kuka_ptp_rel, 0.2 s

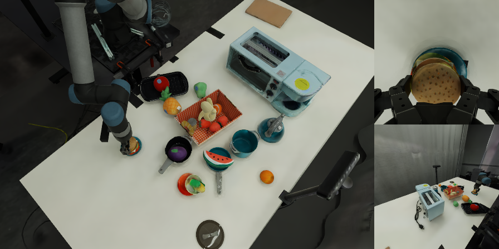R joints -230 -51 104 -144 -90 87, 490 -382 48, 1 -1 -100, -68 73 -1, 66. Camera 963 -518 1066, -30 34 -89, 75 67 0

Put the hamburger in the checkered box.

PTP_REL {A1 0.04, A2 -1.12, A3 -0.09, A4 1.29, A5 -0.01, A6 0.02}
GRIP(25.9)
